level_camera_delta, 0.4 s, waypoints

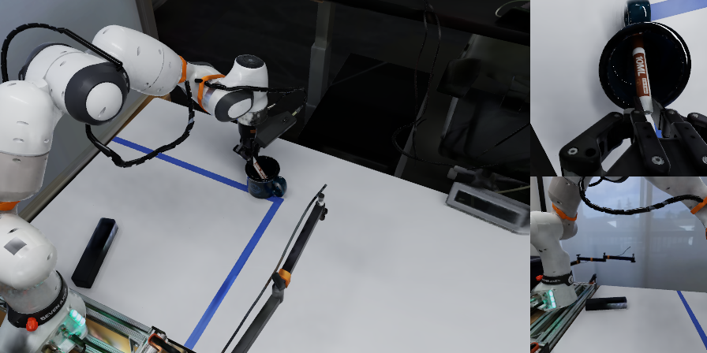R -39 1018 970, -1 100 -1, -65 -1 -76, 17. Camera 1123, 0 75 66, 100 0 0

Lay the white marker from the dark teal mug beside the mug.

R500496499500500500483
